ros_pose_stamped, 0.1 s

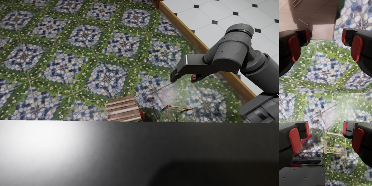R 560 -263 302, 28 0 -96, 0 -100 0, 106. L 170 743 -89, -13 5 -99, -98 -17 12, 106. Base. Camera 137 -2 984, 43 0 -90, 1 -100 1
right_pose: {position: {x: 0.5604, y: -0.2633, z: 0.3020}, orientation: {x: -0.990, y: 0.001, z: -0.142, w: 0.000}}
right_gripper: {position: 0.1060}
left_pose: {position: {x: 0.1700, y: 0.7428, z: -0.0894}, orientation: {x: 0.763, y: -0.643, z: -0.065, w: 0.024}}
left_gripper: {position: 0.1057}
base: {forward: 0.0000, left: 0.0000, turn_left: 0.000}

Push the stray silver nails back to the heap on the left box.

right_pose: {position: {x: 0.5604, y: -0.2631, z: 0.3021}, orientation: {x: -0.990, y: 0.001, z: -0.142, w: 0.000}}
right_gripper: {position: 0.1058}
left_pose: {position: {x: 0.1696, y: 0.7431, z: -0.0896}, orientation: {x: 0.763, y: -0.642, z: -0.066, w: 0.024}}
left_gripper: {position: 0.1053}
base: {forward: 0.0000, left: 0.0000, turn_left: -0.001}
